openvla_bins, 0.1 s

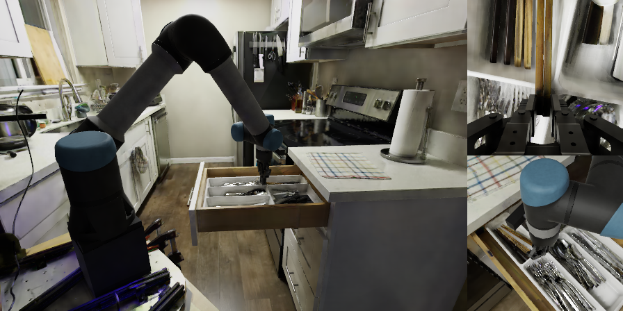R 137 113 1051, 1 94 34, 23 33 -92, 12. Camera 373, -1 -94 -34

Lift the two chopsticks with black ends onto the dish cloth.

127 126 127 128 128 128 0
